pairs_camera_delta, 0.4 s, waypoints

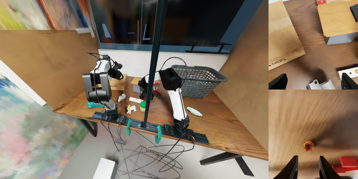R 183 91 810, 42 65 63, -13 -65 75, 28. L -140 -121 724, 37 18 91, 85 34 -41, 70. Camera 621, 0 -78 -63

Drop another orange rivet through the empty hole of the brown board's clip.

R: position x=-1 y=+17 z=+13 rotation rx=-1.6 ry=+0.1 rz=-0.4 grip=+1 | L: position x=+0 y=+0 z=+0 grip=+1
